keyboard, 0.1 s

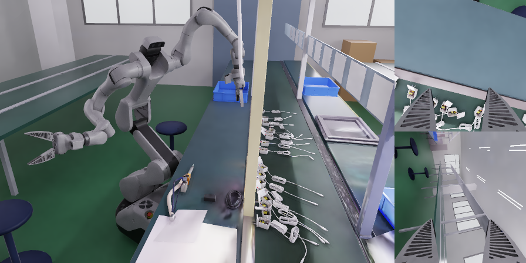R -719 556 1130, -62 -18 -77, 1 -98 22, 119. L 292 604 1948, 11 99 1, -10 0 99, 119. Base. Head 0 30. Camera 822, 0 39 92, 100 0 0

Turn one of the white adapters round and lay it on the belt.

L> x1 B 5 0 -0.5
